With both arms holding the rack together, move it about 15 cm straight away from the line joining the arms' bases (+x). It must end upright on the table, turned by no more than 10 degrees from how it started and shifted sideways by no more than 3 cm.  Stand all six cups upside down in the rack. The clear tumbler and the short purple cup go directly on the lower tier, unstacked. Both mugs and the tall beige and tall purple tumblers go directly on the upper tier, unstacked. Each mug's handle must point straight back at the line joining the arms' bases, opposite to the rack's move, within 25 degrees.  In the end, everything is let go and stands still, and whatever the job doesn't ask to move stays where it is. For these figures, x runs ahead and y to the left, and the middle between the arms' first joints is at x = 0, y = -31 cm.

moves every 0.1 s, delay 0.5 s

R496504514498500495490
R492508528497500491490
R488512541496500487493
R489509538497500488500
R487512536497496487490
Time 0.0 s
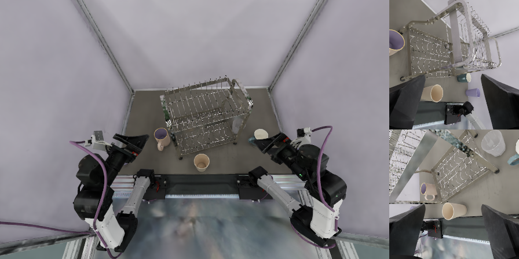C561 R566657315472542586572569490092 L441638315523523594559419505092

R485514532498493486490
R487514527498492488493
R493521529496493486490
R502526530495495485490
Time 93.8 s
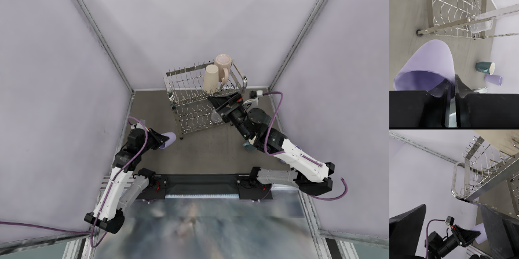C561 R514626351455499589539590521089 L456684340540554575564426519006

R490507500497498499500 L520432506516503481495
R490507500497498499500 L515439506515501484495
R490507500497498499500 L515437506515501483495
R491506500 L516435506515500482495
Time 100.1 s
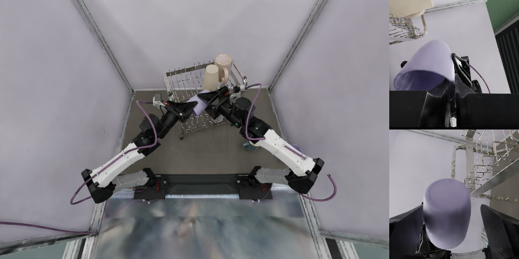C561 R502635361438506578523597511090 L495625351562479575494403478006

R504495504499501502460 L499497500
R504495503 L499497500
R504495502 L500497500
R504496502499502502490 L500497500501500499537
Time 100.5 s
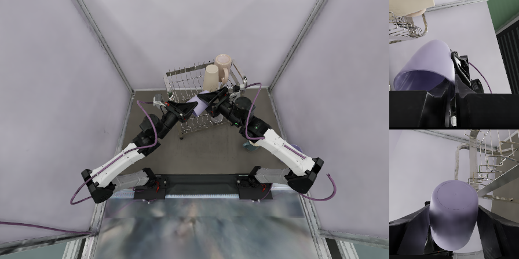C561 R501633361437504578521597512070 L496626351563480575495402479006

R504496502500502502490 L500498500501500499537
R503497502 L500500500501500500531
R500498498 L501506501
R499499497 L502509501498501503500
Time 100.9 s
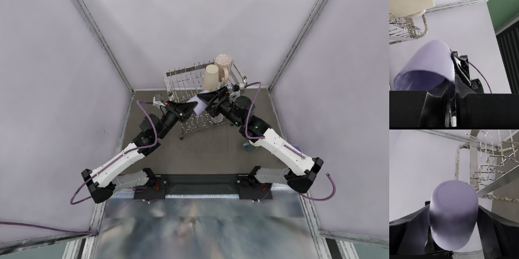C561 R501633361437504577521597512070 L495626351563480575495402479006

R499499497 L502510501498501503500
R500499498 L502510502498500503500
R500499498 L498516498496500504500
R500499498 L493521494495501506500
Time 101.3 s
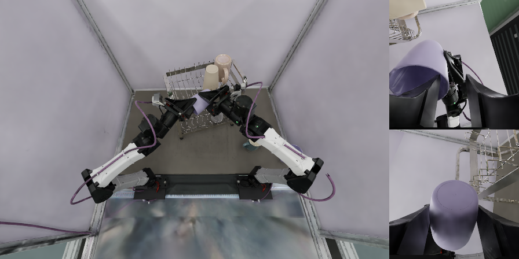C561 R502632362438504578520597511070 L495623350562475575491404475042

R507503500506503495490 L481519487496500504500
R514507503512506489490 L472513481499499501500
R518517503516508483490 L478510486
R519525502518509480490 L488508495
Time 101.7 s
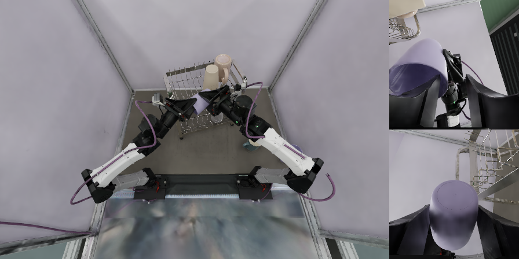C561 R502632362439504579520598510070 L495623350562475574491404475042

R514535502519510478490 L499510504497499502500
R510541501520510477490 L505514509496499504500
R504544501519509477490 L505514508496499504500
R501545502518509477490 L504512507497499503500
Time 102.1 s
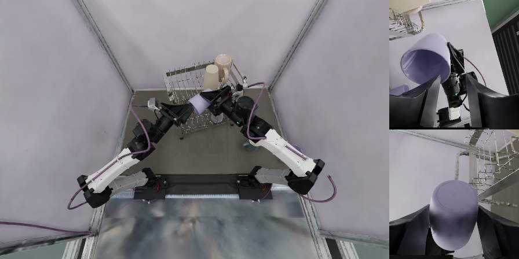C561 R505633362441502581524596515070 L489625344563476574491403476042

R501533503515508482490 L503509506498499502500
R499532503514508483490 L501506504
R499533503514507483490 L500504502
R498534503513507484490
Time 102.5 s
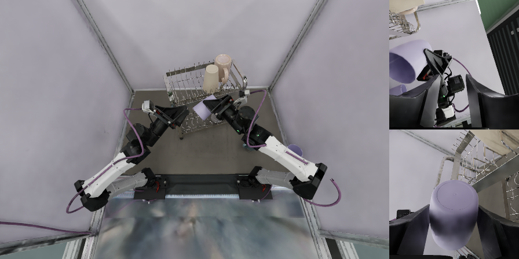C561 R509644361447500585544586527070 L486624342563474573490404474042

R496541504512506482490
R493543505512506481490
R493538504510505483490
R492540506510505481490
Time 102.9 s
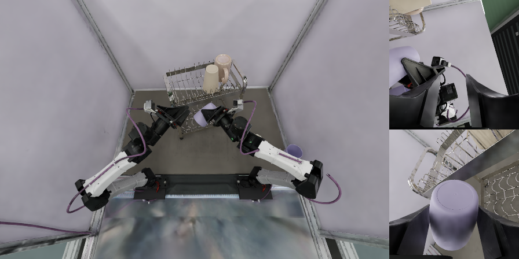C561 R509656361452498588561572535070 L487626343563477574492403476042

R493539508510506480490
R495533508509505483490
R494538508508505480490
R495537509509505479490
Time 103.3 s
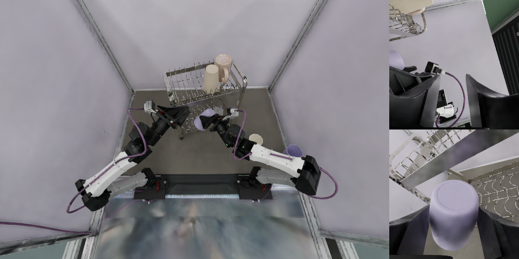C561 R508666361456496590571559538070 L487627344563477574493403477042

R496531508508504482490
R496534507506504481490
R498529507506503482490
R498527506505503483490
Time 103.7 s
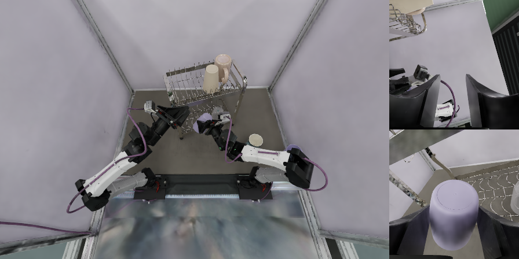C561 R505679363459497591583540538070 L487627344563477574493403477042

R498524504504502485490
R499522503502501488490
R498519502501501490490
R498519502501500491490
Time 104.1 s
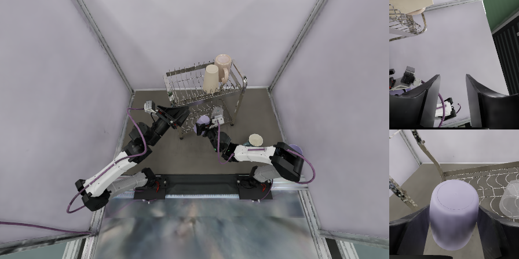C561 R504688366462498593590524537070 L487627344563477574493403477042

R498520502500500491490
R497518502500500492490
R497517501500500493490
R497517502500500493490
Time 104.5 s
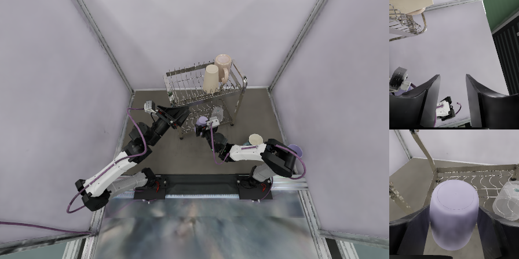C561 R503693368464499593593510535070 L487627344563477574493403477042

R498514501499500494490
R498510501499500495490
R498507500500500497490
R498507500500500497490
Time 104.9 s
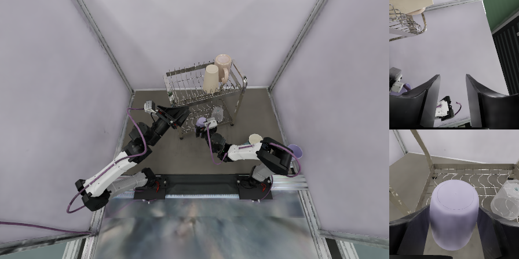C561 R502697369465501594594505535070 L487627344563477574493403477042

R498507500500499497490
R498507500499499497490
R498505499
R498504499
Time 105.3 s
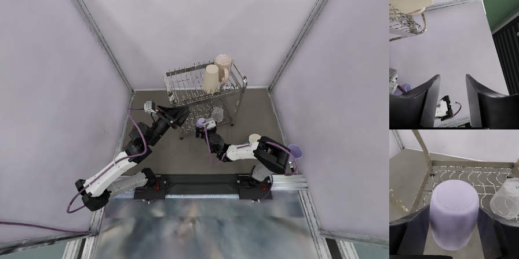C561 R502699369465502594594502535070 L487627344563477574493403477042

R498503499
R498503499
R499502500
hold
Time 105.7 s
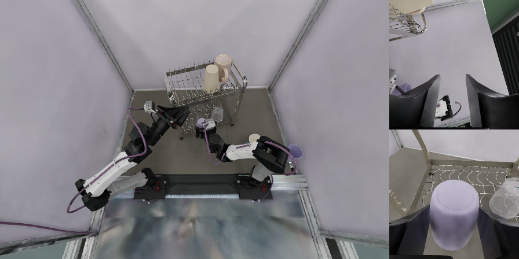C561 R502700369466502594594500534070 L487627344563477574493403477042

hold
hold
hold
hold
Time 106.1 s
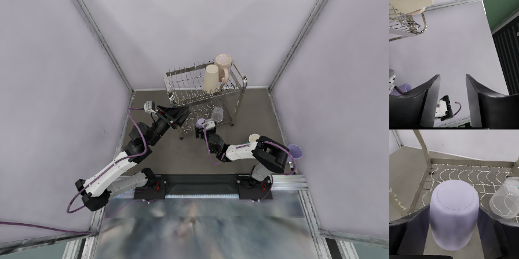C561 R502701369465503594594500535070 L487627344563477574493403477042

hold
hold
R493502511503498499490
R486505522506496498490
R483505533506497499490
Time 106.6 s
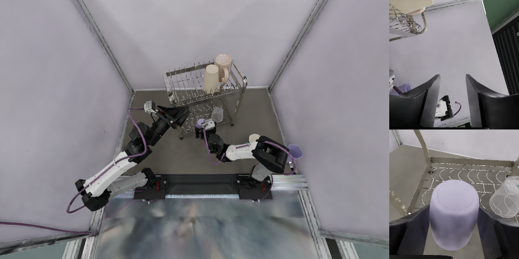C561 R502701369465504594594499535070 L487627344563477574493403477042

R487499539505498501490
R490489540506500504490
R490482541507500507490
R492491535506501506490
R494502529505501505490
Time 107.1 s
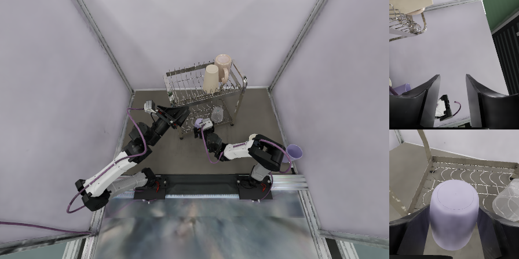C561 R499704372463504593593496537070 L487627344563477574493403477042

R497510519503501503490
R499512513503500503490
R501511507503500503490
R502509505503500503490
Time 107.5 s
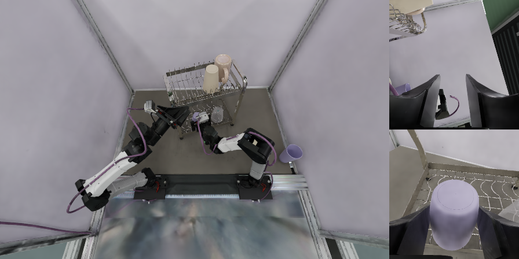C561 R496704383464502593593495536070 L487627344563477574493403477042

R502508503503500503490
R503507502502501502490
R504502502502501502490
R505498502502501502490
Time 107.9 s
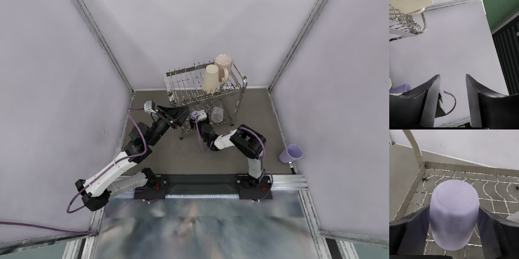C561 R494711390465502594593495535070 L487627344563477574493403477042

R505498502502501502517
R505498502502501502517
R505498502502501502516
R505499502
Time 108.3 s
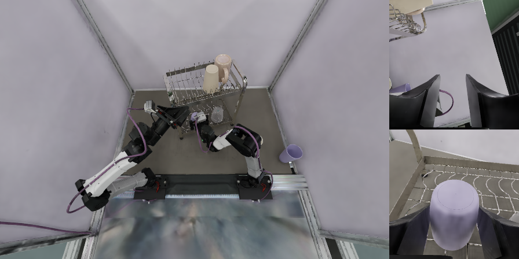C561 R493715391464502593593495536070 L487627344563477574493403477042

R505501501
R504503500
R502505499
R502506498
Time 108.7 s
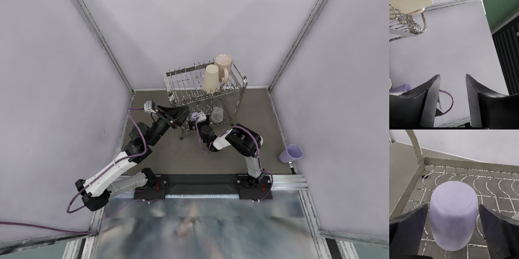C561 R493714391464501593593495536085 L487627344563477574493403477042

R501506498
R506501493500502500500
R510496488501503501500
R516495476500504500500
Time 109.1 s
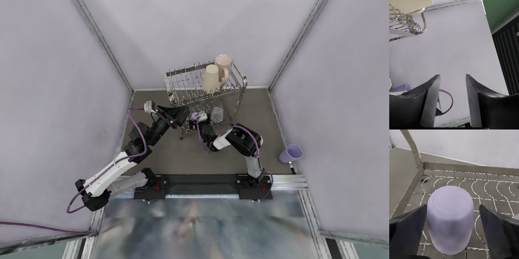C561 R494713392465498594594497535086 L487627344563477574493403477042

R519491467499505499500
R514483470500504501500
R510481468499502502500
R509488466496500501500
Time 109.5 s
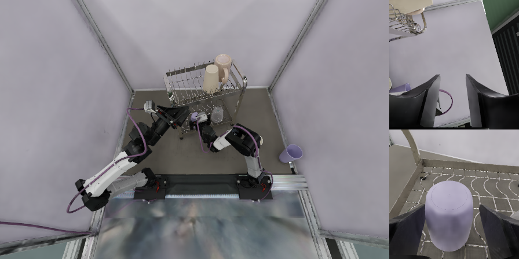C561 R495715391465500594594496535086 L487627344563477574493403477042

R510498460493498498500
R518499463488499500494
R528497471485501503494
R540501482482505504489
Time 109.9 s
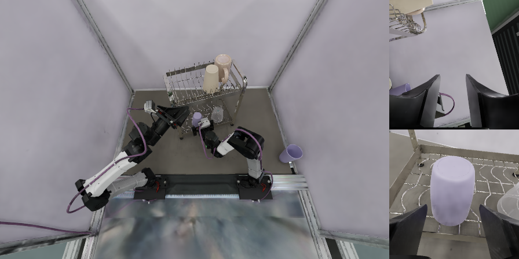C561 R500717382466503594594493534086 L487627344563477574493403477042

R546508489481507505493
R540516494482507503495
R540525495480507502493
R540525495479507502493
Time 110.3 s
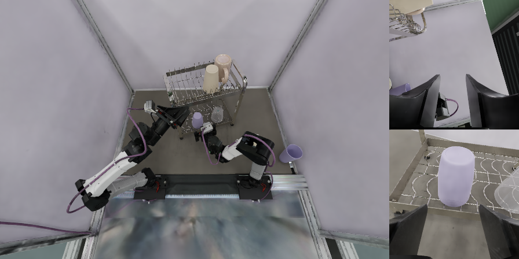C561 R503716371463509592592494538083 L487627344563477574493403477042

R540521496481508503495
R542517497481510503492
R542518496480510503493
R538518495481510503495
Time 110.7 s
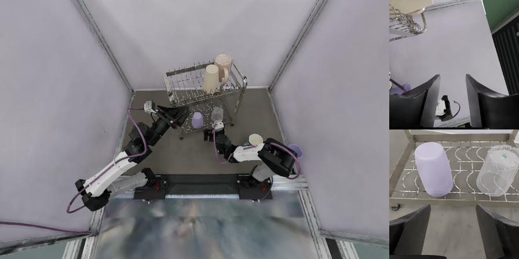C561 R515713369468516593595504532074 L487627344563477574493403477042

R540513496481511503493
R539508497481512504493
R534502499484511504495
R534495501484512505493
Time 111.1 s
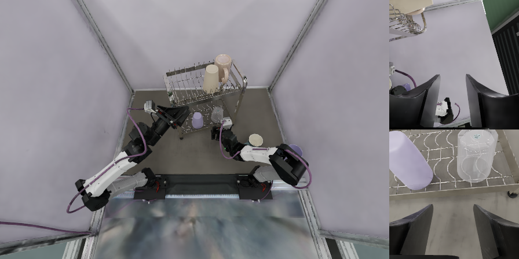C561 R529717369476531592597512521064 L487627344563477574493403477042

R534492500484512505493
R531492500485511505495
R534489498485512505493
R535488494484512505493
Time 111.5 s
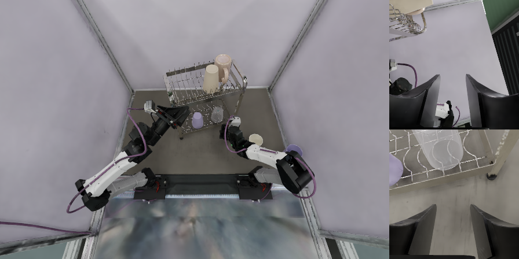C561 R543722370487546588598516506055 L487627344563477574493403477042

R533487494485511504495
R535484491485512505500
R534484487484512505500
R534486485484512505500
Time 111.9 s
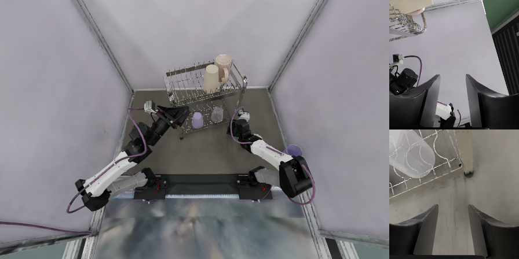C561 R553720372495555583598520492049 L487627344563477574493403477042

R534486480483512505500
R533489474482512505500
R530491471481511504500
R528490465481511504500
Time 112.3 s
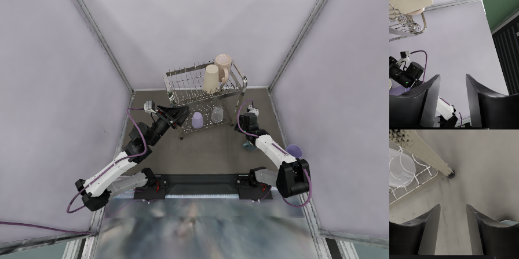C561 R565716373504566575595522476043 L487627344563477574493403477042

R526490460481511505500
R522491460483510504500
R517495455483509504500
R509498454484506504500
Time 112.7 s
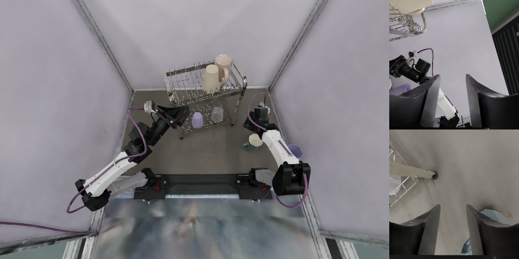C561 R578711370511574566589522461043 L487627344563477574493403477042

R506499455486505503500
R504496460489505502500
R502498467491504502500
R501500471492503501500
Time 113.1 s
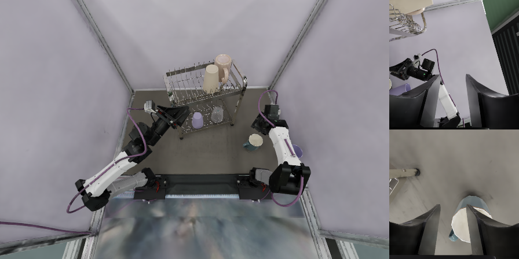C561 R587708363515583553583519447043 L487627344563477574493403477042

R501503475492503501500
R500504477492502501500
R500506477492502501500
R500506477492502501500
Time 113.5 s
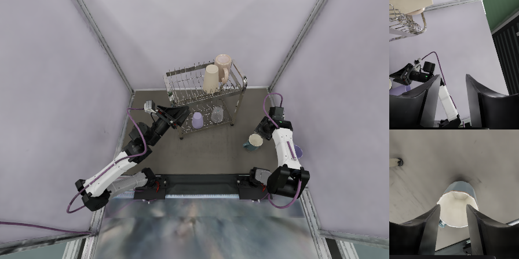C561 R590709353515589543579515440043 L487627344563477574493403477042

R500506477493502501500
R499505478494502501500
R499503481494501501500
R498502484495501501500
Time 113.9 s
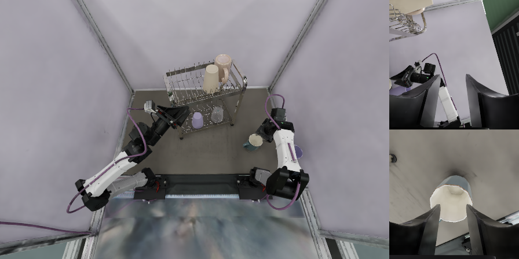C561 R590709349515591539577514438043 L487627344563477574493403477042

R498501486495500501500
R497500487496500500500
R497501487495500500500
R497501487495500500500
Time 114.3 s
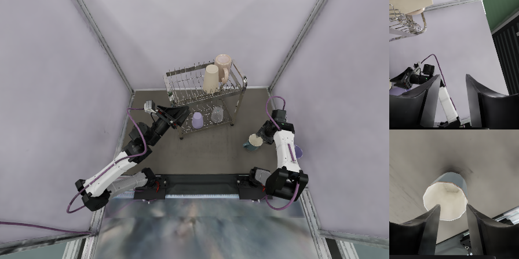C561 R591711346516592536576513436043 L487627344563477574493403477042

R498500488496501500500
R500500492
R501499495
R501500498
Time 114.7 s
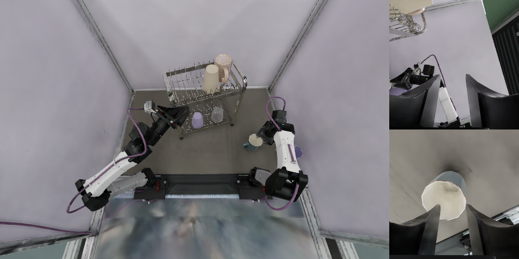C561 R591711346515592536575513436043 L487627344563477574493403477042

hold
R502500501
R502500502
R501500502
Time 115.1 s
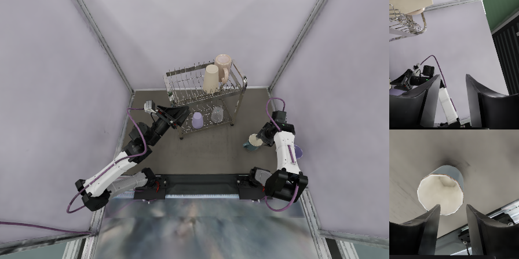C561 R590711343514593533575511435043 L487627344563477574493403477042

hold
hold
hold
hold
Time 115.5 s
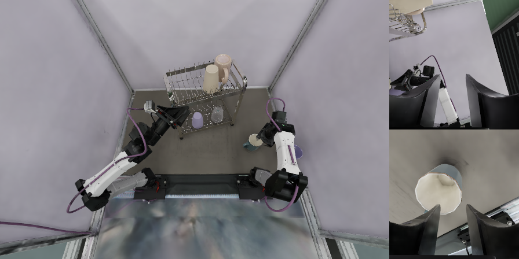C561 R591711342515594532575510435043 L487627344563477574493403477042

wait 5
R504505504503499499500 L503510495492503498505
R507510506506499498500 L506521491484505496505
R506520504505498499500 L510532481478509496510
R504525502504498499500 L513540474474511497507
R502518504504497499500 L508532478480508497505
R500517502502497500500 L507529477481508498500
